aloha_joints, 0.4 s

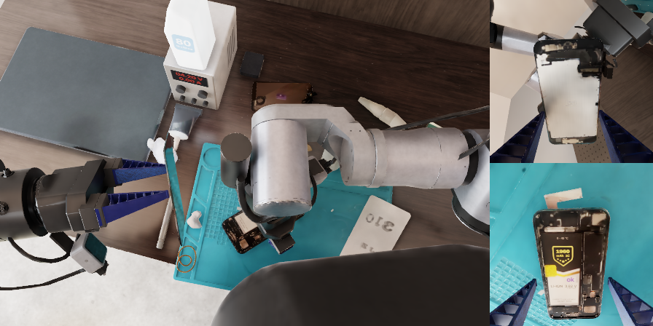R joints -70 -32 66 -105 -67 89 60, 288 -12 15, 0 0 -100, -91 -42 0, 83. L joints -10 61 -13 -101 154 70 -37, 301 116 244, 0 -100 1, 72 -1 -70, 66. Camera 131 32 777, 33 -4 -94, -11 -99 0
[-0.181, 1.073, -0.226, -1.759, 2.687, 1.219, -0.643, 0.63, -1.223, -0.563, 1.159, -1.825, -1.173, 1.549, 1.046, 0.81]

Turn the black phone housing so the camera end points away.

[-0.181, 1.073, -0.226, -1.759, 2.687, 1.219, -0.643, 0.59, -1.223, -0.565, 1.158, -1.826, -1.177, 1.550, 1.043, 0.75]
